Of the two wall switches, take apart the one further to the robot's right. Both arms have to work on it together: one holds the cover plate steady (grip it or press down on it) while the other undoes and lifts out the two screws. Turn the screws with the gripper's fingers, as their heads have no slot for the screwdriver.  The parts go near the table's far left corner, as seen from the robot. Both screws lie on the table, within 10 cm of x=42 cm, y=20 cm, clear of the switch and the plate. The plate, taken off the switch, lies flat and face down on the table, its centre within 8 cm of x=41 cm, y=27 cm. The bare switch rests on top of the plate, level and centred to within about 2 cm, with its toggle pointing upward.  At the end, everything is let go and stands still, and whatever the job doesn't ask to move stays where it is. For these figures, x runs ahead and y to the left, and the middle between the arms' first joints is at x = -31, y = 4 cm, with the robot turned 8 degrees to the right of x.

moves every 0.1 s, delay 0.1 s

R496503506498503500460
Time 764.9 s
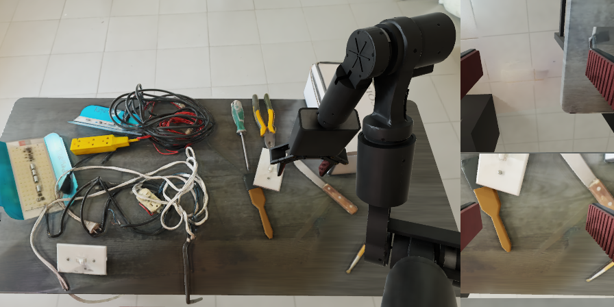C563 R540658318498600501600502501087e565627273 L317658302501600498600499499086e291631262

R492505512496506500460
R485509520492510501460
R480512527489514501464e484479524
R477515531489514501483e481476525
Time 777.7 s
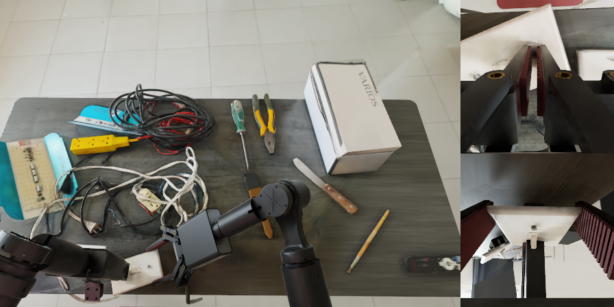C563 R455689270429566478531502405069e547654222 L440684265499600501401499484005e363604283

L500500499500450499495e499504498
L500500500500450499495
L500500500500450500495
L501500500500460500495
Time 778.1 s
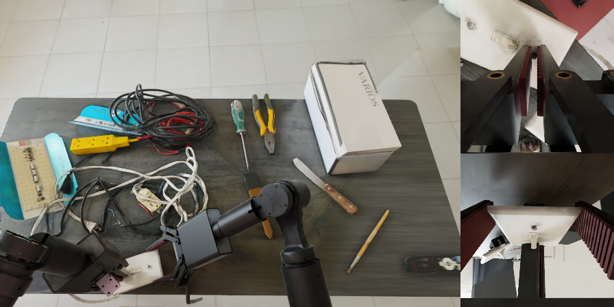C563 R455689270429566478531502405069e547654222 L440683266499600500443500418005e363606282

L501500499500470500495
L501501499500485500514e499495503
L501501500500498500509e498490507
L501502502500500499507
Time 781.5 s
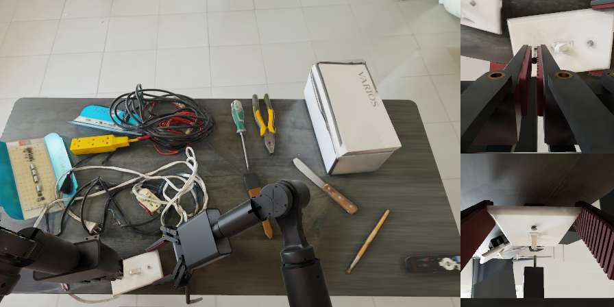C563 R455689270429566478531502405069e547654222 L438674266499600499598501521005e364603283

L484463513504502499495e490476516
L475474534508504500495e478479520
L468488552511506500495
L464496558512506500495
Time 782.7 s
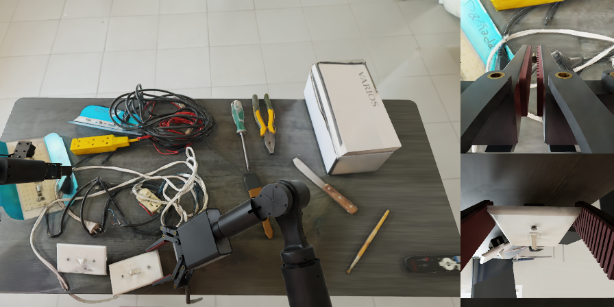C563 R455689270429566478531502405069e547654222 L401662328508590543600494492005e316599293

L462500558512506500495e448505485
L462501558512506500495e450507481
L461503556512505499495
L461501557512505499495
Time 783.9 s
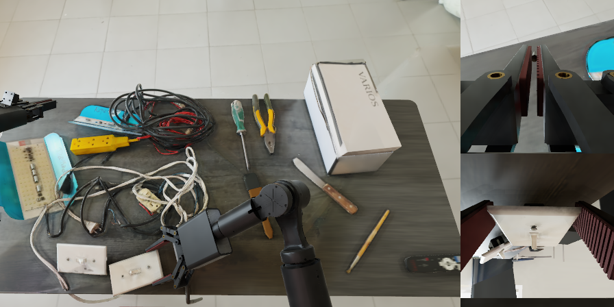C563 R455689270429566478531502405069e547654222 L370682383522567571596500470005e283607276

L501518500
L500510499500500500514
L500504499500500500512
L500501500500500500510
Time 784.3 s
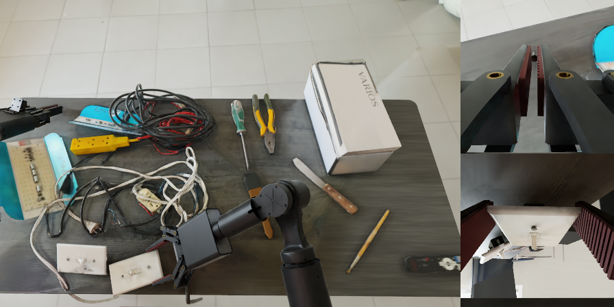C563 R455689270429566478531502405069e547654222 L371686383522568570595500470012e284609275

hold
hold
hold
L499491497499502502500
L498481495498504505500
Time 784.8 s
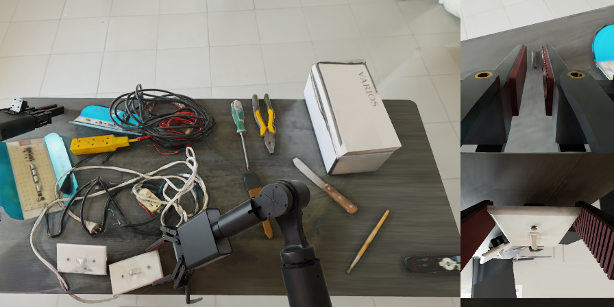C563 R455689270429566478531502405069e547654222 L371687381522569569595501469014e284606276

L497464491496508509500
L496450487494510512500
L508448475492521516500
L520449465491532520500
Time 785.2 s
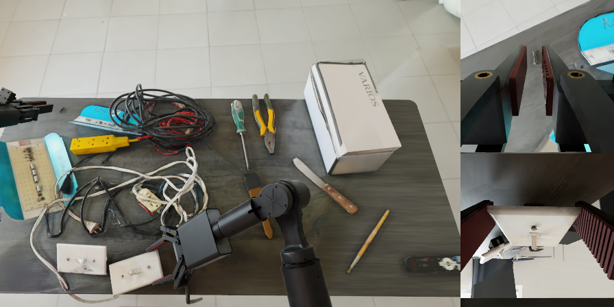C563 R455689270429566478531502405069e547654222 L372670374521579558584516448014e283594282

L534466457491538519500
L545484453490543518500e528482521
L548492451490545518500e543490524
L550494449489545518500
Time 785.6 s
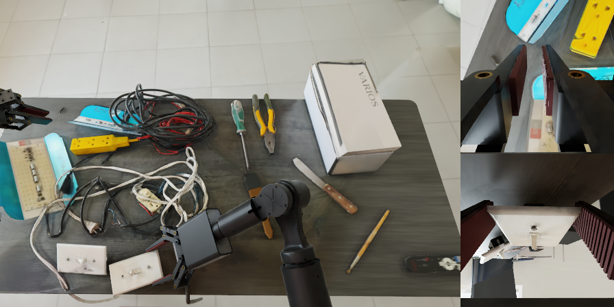C563 R455689270429566478531502405069e547654222 L387663354523592531527524407014e294581291

L551495448490545518500
L551495448492546518500
L548497448494547515500
L548499446495548513500e571499504
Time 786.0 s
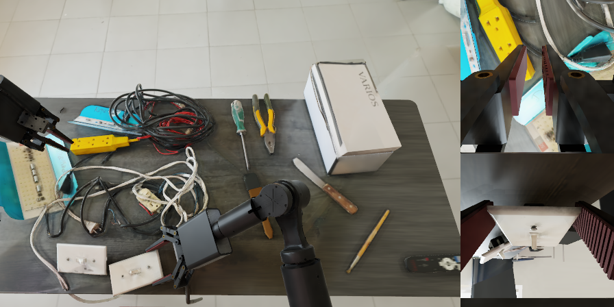C563 R455689270429566478531502405069e547654222 L407662332510599506453511413014e320577298

L544501446497550510500e563504499
L544503445498550508500
L541504446500550505500
L540505447500551502500
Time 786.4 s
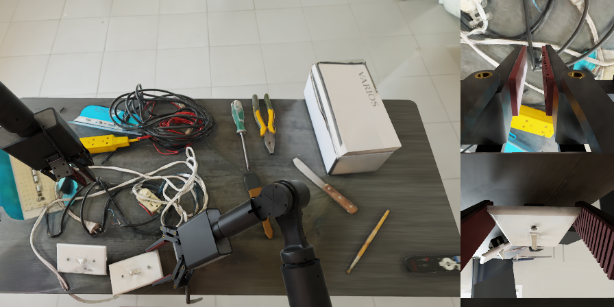C563 R455689270429566478531502405069e547654222 L424663309500600500404500470014e344577297

L537506447500551501500
L536505447500551500500e535511488
L536506446500551500500e537513485
L537506446500550500500
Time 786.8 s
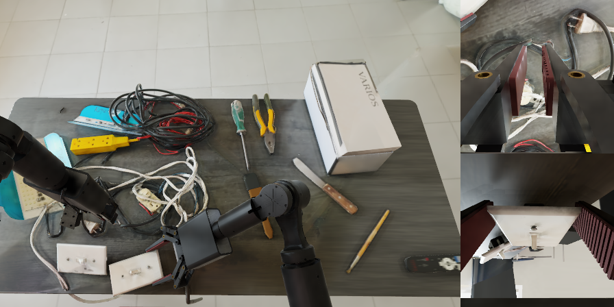C563 R455689270429566478531502405069e547654222 L438665287500600501412499547014e359579292

L536510450500550500500
L536514453500549500500
L527523474500534500500
L518530493500519500500
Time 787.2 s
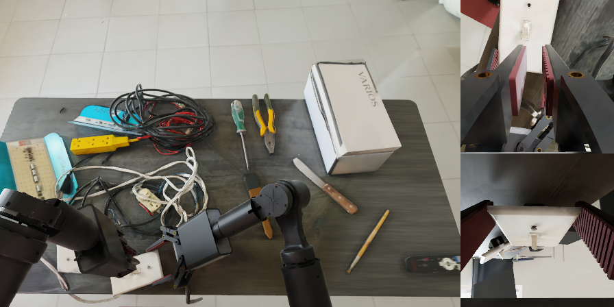C563 R455689270429566478531502405069e547654222 L452671269501600500462500593014e372582286

L508528501500508501500
L502524499
L500513499
L499503499
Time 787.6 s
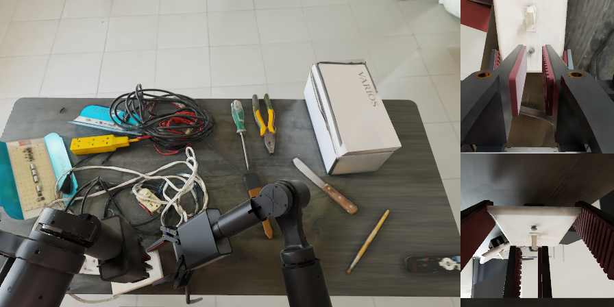C563 R455689270429566478531502405069e547654222 L453680270499600500468500595014e376585282

hold
hold
L501507500
L502514499
L500513498
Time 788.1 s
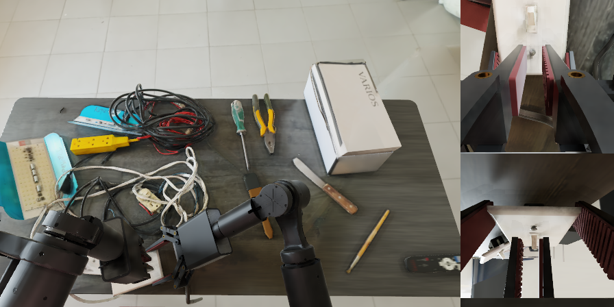C563 R455689270429566478531502405069e547654222 L453683270500600500468500595014e376586282

L500508499
L500503500500500500486e499495502
L500501499500500499486e499494502
L500501500500500500490
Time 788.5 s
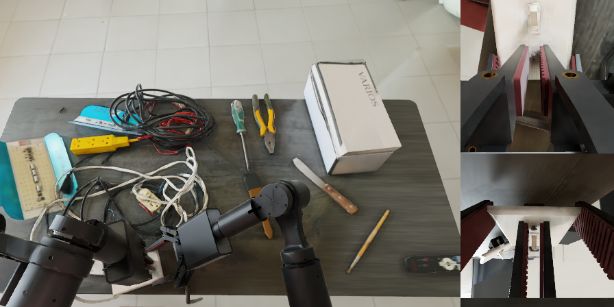C563 R455689270429566478531502405069e547654222 L454684269500600500468500595005e376587282

L500501500500500500495
L499501500500500500496
L499501500500500500495
hold
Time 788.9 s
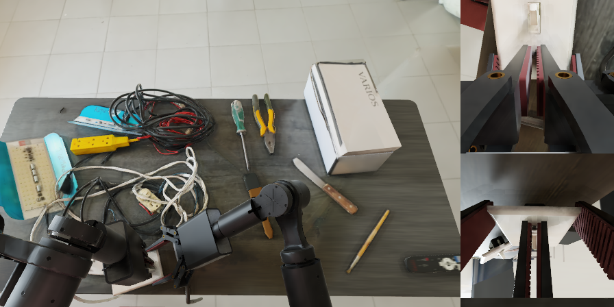C563 R455689270429567478531502405069e547654222 L454684269500600500468500595005e376586282

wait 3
L499500500500486500495
L499500500500472500495
L500500500500461500495
L500500500500452500495
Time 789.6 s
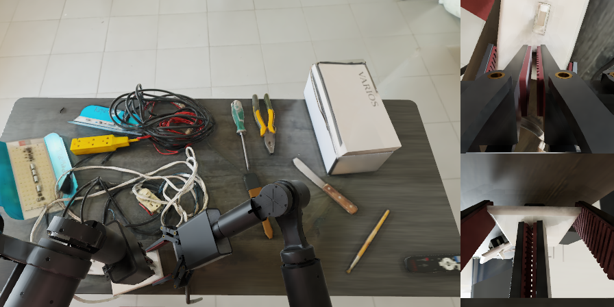C563 R455689270429566478531502405069e547654222 L454684270500600501434500575005e376587282

L500500500500450500495
L500499499500450500495
L500499499499450500495
L500499499499450500495
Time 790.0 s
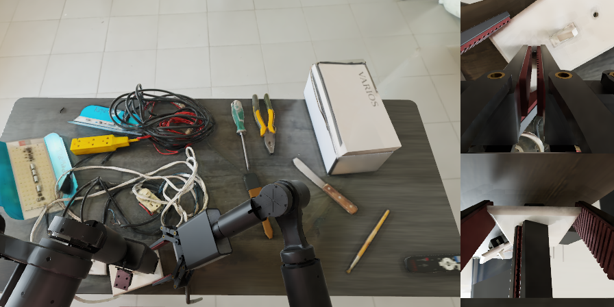C563 R455689270429566478531502405069e547654222 L454684270499600501400499504005e376588282

L500500499500450500495
L500500499500451500495
L501499499500450500495
L501500499500450500495
